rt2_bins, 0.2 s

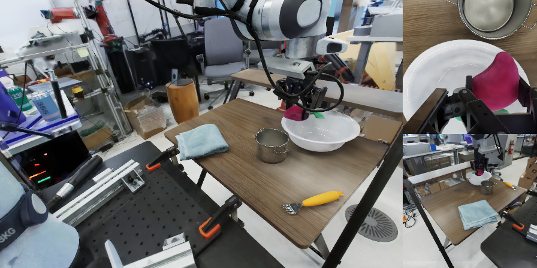R 686 -41 113, -1 -1 -100, 10 100 -1, 53. Camera 180 -333 420, 42 73 -53, 81 -57 -15

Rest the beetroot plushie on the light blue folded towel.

0 113 143 130 128 128 148 216
